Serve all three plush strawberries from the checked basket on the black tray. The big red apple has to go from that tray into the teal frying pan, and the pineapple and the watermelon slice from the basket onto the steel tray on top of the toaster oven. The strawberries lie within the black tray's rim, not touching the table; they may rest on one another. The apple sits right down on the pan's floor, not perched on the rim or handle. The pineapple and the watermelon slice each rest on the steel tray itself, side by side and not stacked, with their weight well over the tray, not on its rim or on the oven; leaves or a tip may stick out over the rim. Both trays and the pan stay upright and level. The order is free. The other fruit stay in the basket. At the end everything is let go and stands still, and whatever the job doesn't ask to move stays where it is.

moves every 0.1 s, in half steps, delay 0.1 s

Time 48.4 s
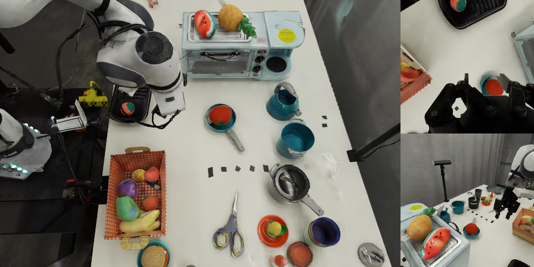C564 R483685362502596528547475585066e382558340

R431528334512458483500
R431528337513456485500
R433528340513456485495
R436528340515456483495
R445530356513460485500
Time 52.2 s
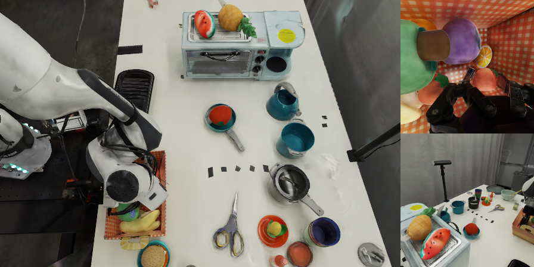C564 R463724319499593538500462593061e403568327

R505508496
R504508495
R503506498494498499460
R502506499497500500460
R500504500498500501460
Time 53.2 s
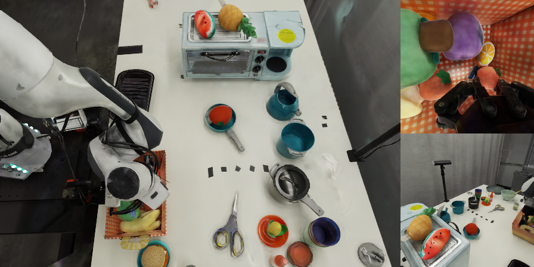C564 R465724319500593536498465593029e403568327

R493504500501500502472
R493504500
R493504500
R493504500
R493504500
R493504500
R493504500
R493504500
R493504500
R493504500
R493504500
R493504500
R493504500
R493504500
R493504500
R493504500
R493504500
R493504500
R494472495
R494442489
R493390485498496501490
R497340482497490500490
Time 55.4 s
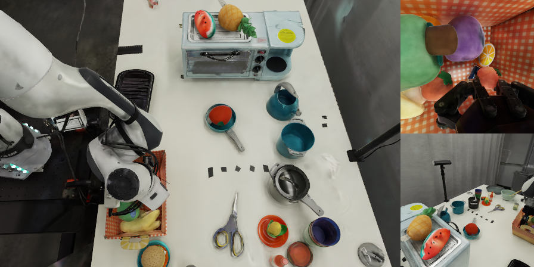C564 R464723318499593535498465593029e401567328

R499300498494480495490
R494280515493470490490
R477294555489462489490
R460316589485456487490
R443370627483456488490
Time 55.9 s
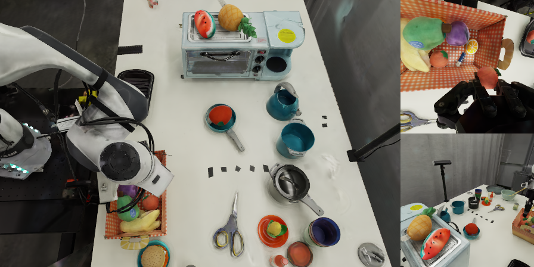C564 R466694319496595532481468593028e382558331

R434412651481456489490
R429456660483458491490
R427484659483460491490
R436508650481464489490
R444520644481464485490
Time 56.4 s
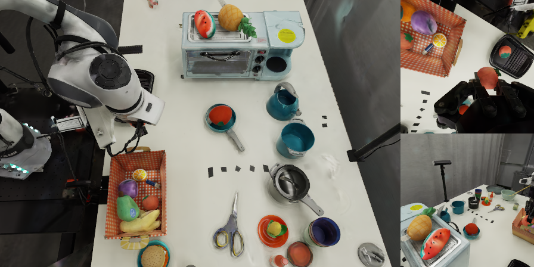C564 R456683351492597524454475585028e362554337

R448532640481464485490
R453540639482464483490
R458548636483464485490
R465558635483464485490
R469566637485464487490
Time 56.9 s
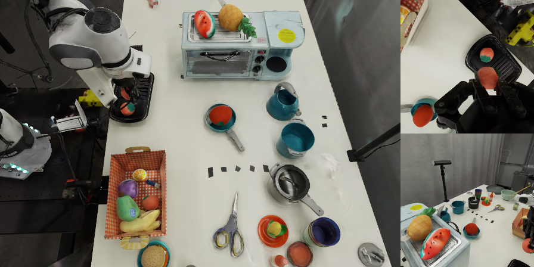C564 R445692381493599513433486573028e362554342

R471570640486464488490
R475570645486464488490
R480570651487464490490
R489574637491470492490
R497578618494476492490
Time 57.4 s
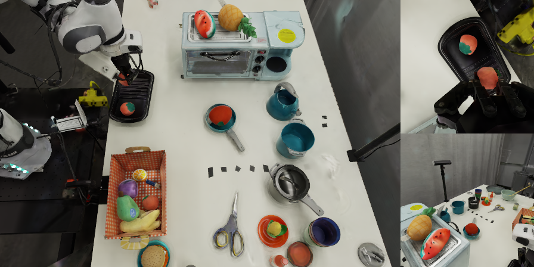C564 R435706406497600502416497555028e376558351

R508578580498486494490
R516574548499492496490
R523560523
R525546513
R525522513502500493490
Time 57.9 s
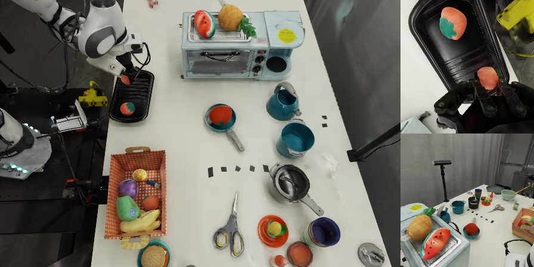C564 R432722417497600499412498547028e392565361

R523502513502500493490
R521488514502500493490
R520482513502500493490
R519484511502500493490
R517484509502500493490
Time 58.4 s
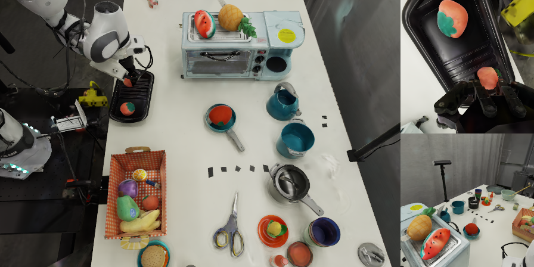C564 R433725418497600499412498547028e396568362

R515486506501500494490
R510488503
R507490500
R503492498
R501492494
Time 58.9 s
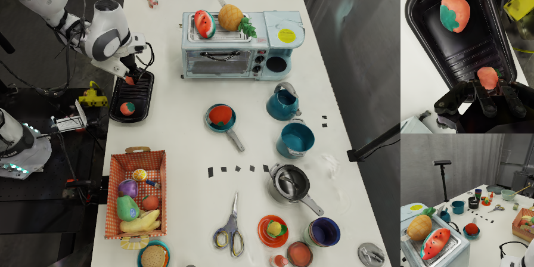C564 R435724419499600500412499547028e396568362

R499494496
R498496494
R495498494
R495500494
R495500494
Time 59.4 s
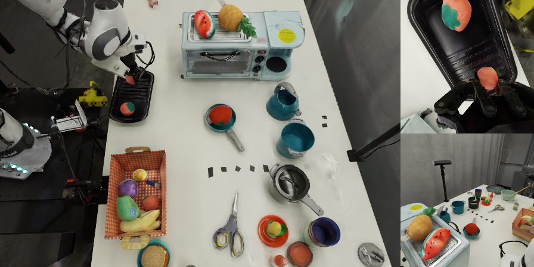C564 R436723419500600500412500547028e395568362

R496500495
R498500497
hold
hold
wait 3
R500498500500500500538
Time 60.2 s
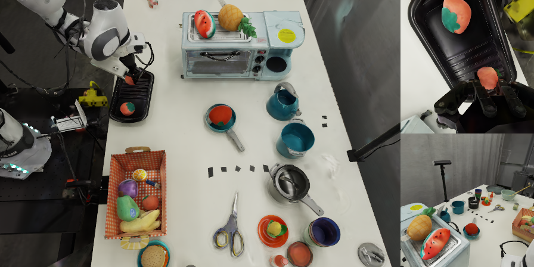C564 R435723419500600500412500547028e395567362

R500498500500500500538
R500496500500500500538
R500496500500500500530
R499470498500500500521
R500444497500502500513
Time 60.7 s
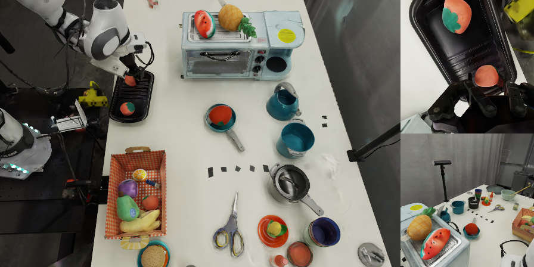C564 R436723418500600499412500547058e394567361

R510420457496512498500
R517404417494524495500
R525402375490532493500
R528406353488536491500
R529410344487540490500
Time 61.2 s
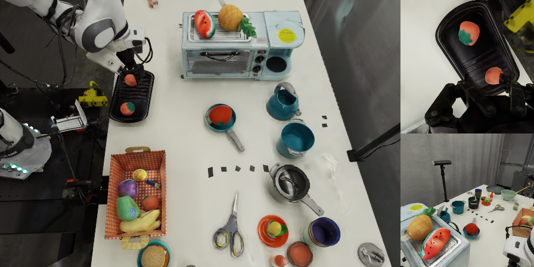C564 R440710408503600494418506557066e383560355

R528414345487544490500
R527416348487544490500
R529418350486544488500
R533422349486544488500
R535426348483542488500
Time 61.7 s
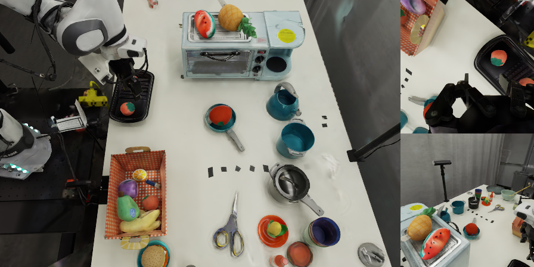C564 R447694378505598482438518576066e365555344

R537436344483542488500
R538444342483542488500
R541466340483542488500
R543484339484542489500
R544516340484542489500
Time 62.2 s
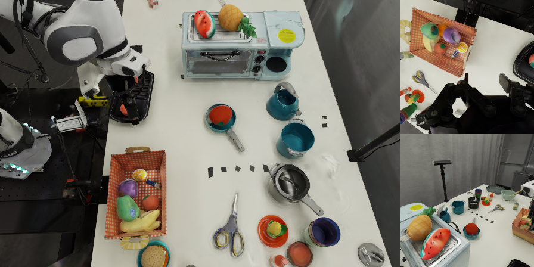C564 R454682348506595469463532587066e356554340

R547540344484544489500
R549562357486542491495
R556576372488538491495
R554576403494530495500
R551572428496524495500
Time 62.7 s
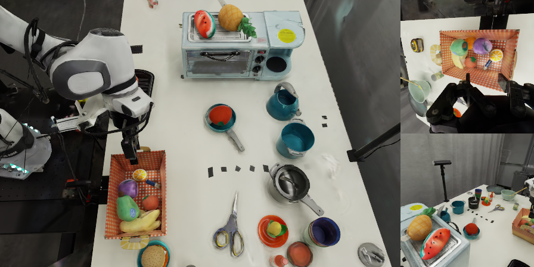C564 R458686317503589455491545589061e363554339

R543554464500514497500
R536538488503506498500
R530526503
R526518505506498498500
R524516505506496498500
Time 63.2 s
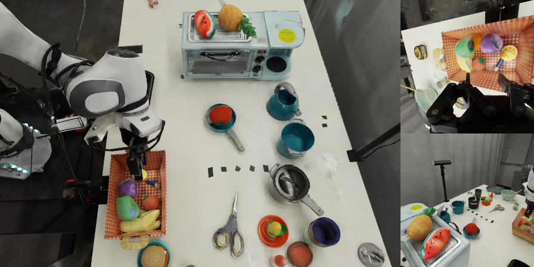C564 R461692310499588453500547588061e374556337

R521516504504496499500
R517516502
R511514501
R507510502
R504504502
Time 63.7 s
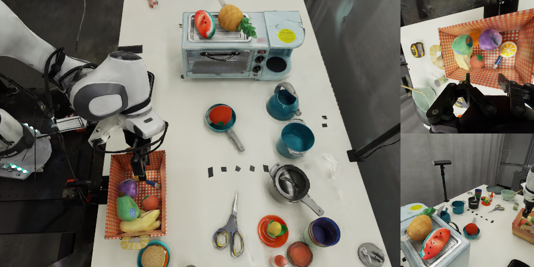C564 R464694310500589454500546589061e376556336

hold
R498496501
R497494500
R496494498
R496494498
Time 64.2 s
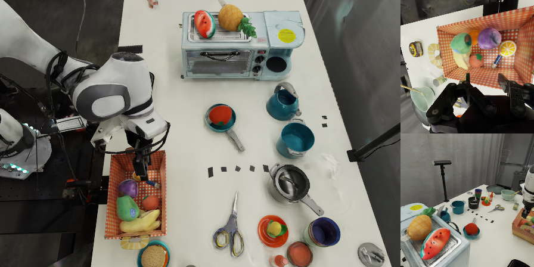C564 R465695311500589455499545589061e378556336

R496494498
R497494500
R497494500
R496496501
R494498499
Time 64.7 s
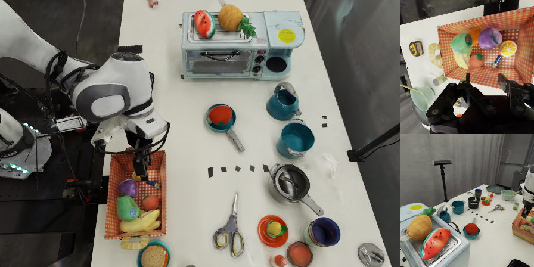C564 R465694311501589455499545589061e378556336

R494500499
R493500500
R493500500
R494500499
R496500501
hold
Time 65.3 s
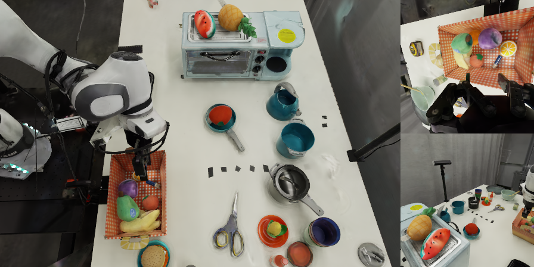C564 R464694311501589454499546589061e378556336

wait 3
R500526487
R499554473
R502588456
R507618447
R510636444505502496500
R515642443505502496500
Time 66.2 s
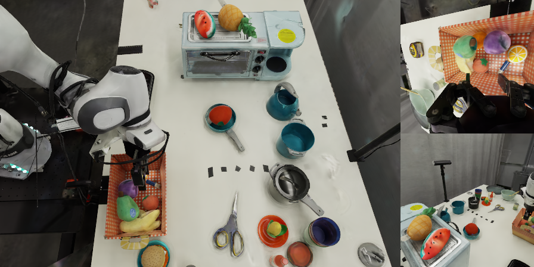C564 R462702304500588453496547588061e383558334

R522624453505502496500
R525606463505504496500
R527586472505504496500
R526572478504502495500
R522552486504502495500
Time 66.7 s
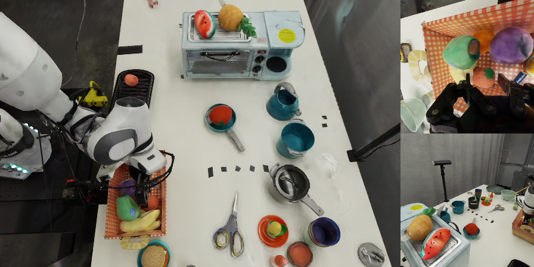C564 R462720296500588453496547588061e399565328

R518538491504502495500
R516526498504504495500
R514520499504502495500
R513520500504502495500
R513520500
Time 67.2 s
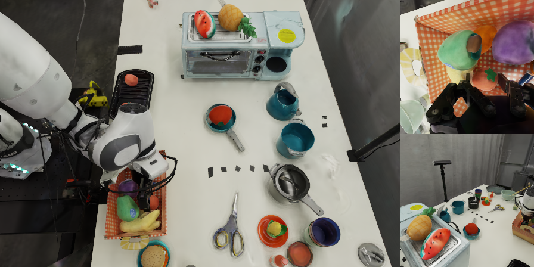C564 R463723295500589453496546588061e403568327

R509518498503502498460
R507514500502502499460
R506508501500502500460
R503504500500500500460
R501500502500500500460
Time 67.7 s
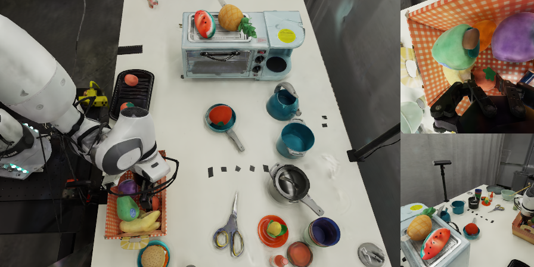C564 R464725294501589455498545589044e405569326

R500500503500500500460
R500500503500500500460
hold
hold
hold
hold
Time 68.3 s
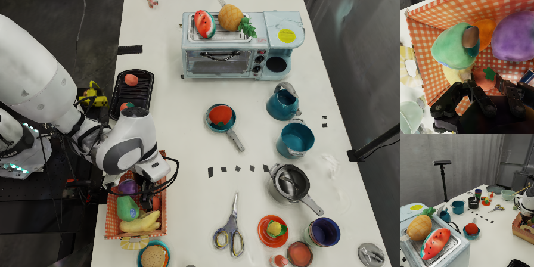C564 R465725294501589455498545589044e404569326

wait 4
R498470507
R497440515
R492394539501494502490
R482356562504488505490
R464336588504476509490
R446332607507468512490
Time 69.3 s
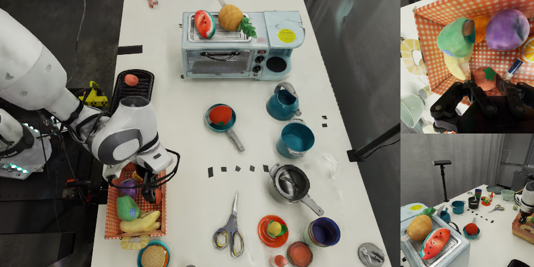C564 R468716301503590458496543590044e397565329

R431338618509462516490
R425346620509460516490
R422356622512458516490
R424364624512458516490
R422382632512456516490
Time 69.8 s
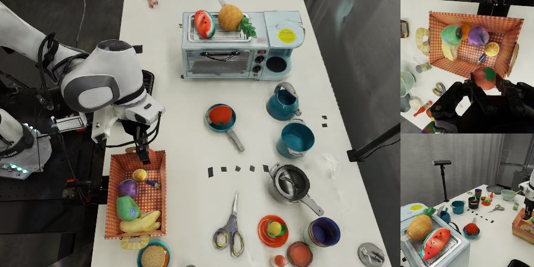C564 R463690324506594466474535590044e369555338

R423396640515456516490
R423432650515454516490
R424464654516454518490
R425510653516456518490
R429546647515456519490
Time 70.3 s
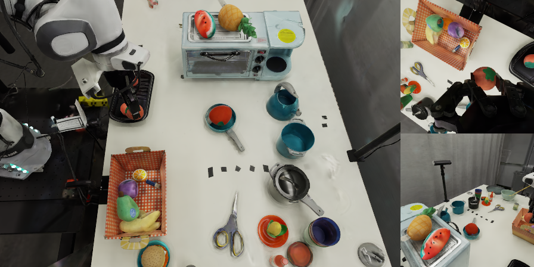C564 R454675354508597477449524582044e350554338

R437578639515456519490
R446600634516456518490
R454618628517456519490
R458628626517458519490
R462632622516458518490
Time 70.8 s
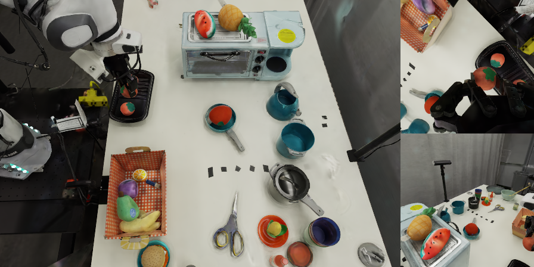C564 R444689380505599487427513567044e359554341

R464632621516460518490
R472624605512466516490
R481618587511472514490
R491602557509480511490
R500590533503486508490
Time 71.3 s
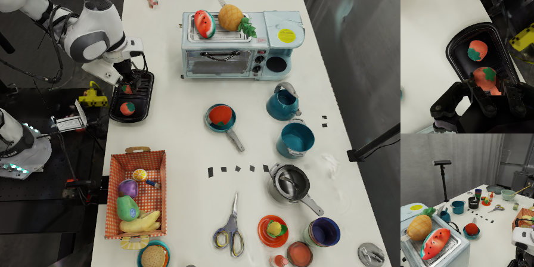C564 R438712399500600496415502552044e380559352

R505572514501490504490
R508556507500494503490
R508534504
R507516502
R507502502
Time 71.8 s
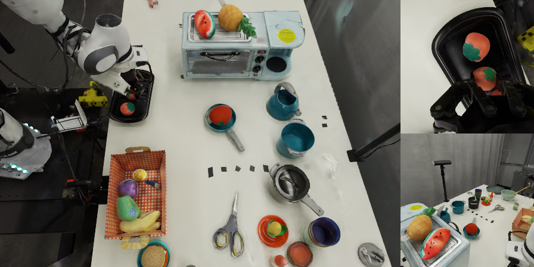C564 R437725402497600498412498548044e393565359

R506496501
R504494502
R503494500
R502494499
R500496497
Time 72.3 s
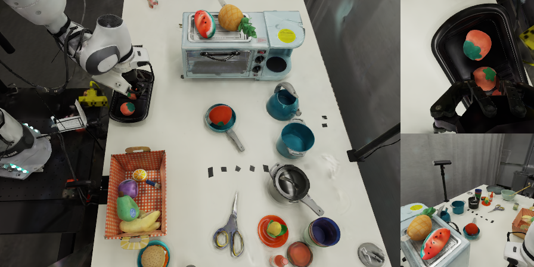C564 R438725403497600498412498548044e394566359

R499496496
R499496496
R498496497
R498496497
R498496497
R499496498
R499496498
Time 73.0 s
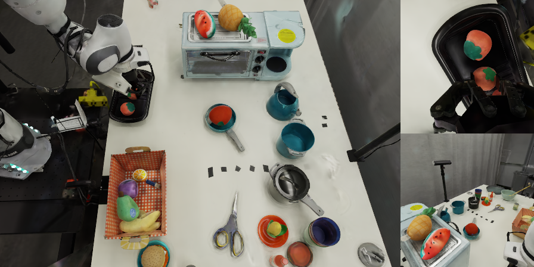C564 R438725403497600498412498548044e394566359

hold
hold
hold
hold
hold
R500500500500500500522
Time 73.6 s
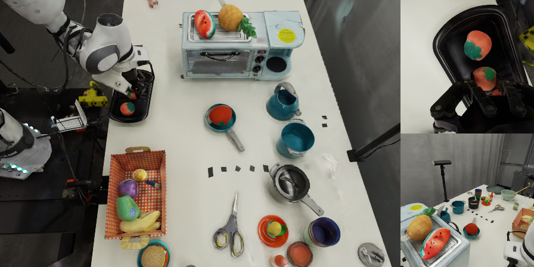C564 R438725402497600497412499548044e394566359

R500498500500500500522
R500498500500500500522
R500496500500500500516
R500464500500500500507
R500434500
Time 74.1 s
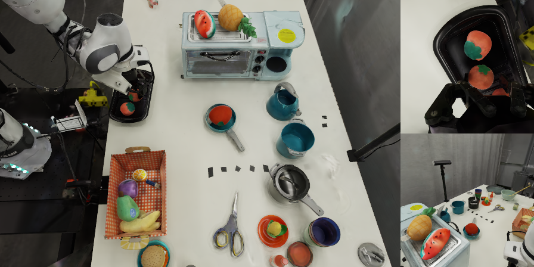C564 R438724402497600497412499548066e392565358

R500386503502500499513
R500350503503500500513
R496352498503498500520
R495370494504496499511
R491418492506496501509
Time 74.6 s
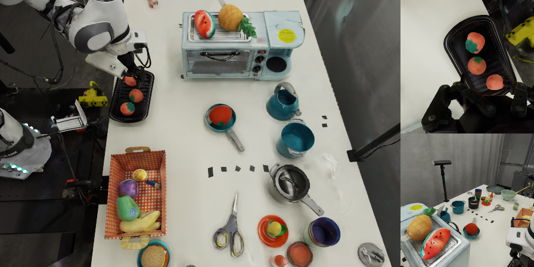C564 R439705404498600496413500549083e379558352

R490464490504496502500
R490494493505496504500
R492508496504496505500
R494510499504496505500
R496508501505496504500
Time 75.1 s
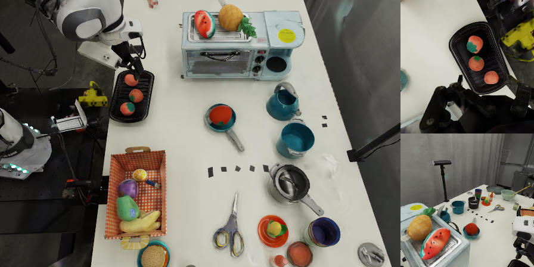C564 R439696402499600496413501549088e369555348

R498508501505498504500
R500506503
R502504503
R504504505
R504504505
